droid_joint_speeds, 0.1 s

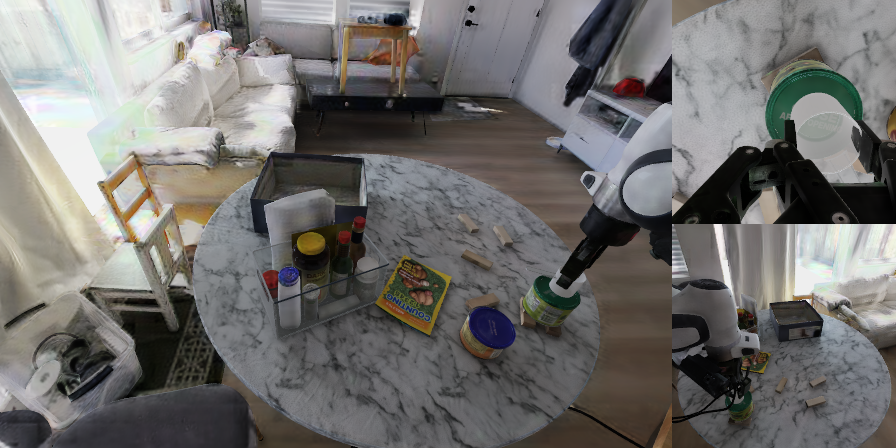R joints -24 -2 -3 -146 2 145 -29, 406 -206 141, 0 0 -100, 0 100 0, 46. Camera 370 452 604, 59 -51 -63, -62 -78 6

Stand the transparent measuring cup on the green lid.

[0.00, 0.00, 0.00, 0.00, 0.00, 0.00, 0.00, 0.93]
